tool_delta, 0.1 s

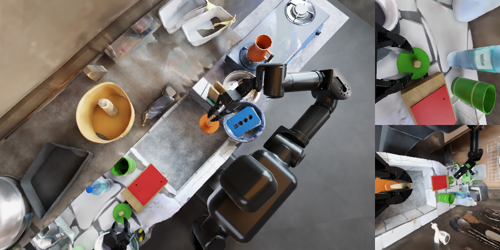R 112 956 216, -59 65 -47, -61 1 79, 14. L -373 1268 -308, -26 77 58, 91 0 40, 47. Camera 1472, 0 98 19, 100 0 0

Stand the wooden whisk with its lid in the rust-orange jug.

R486536441482501513486 L500500500500500500501
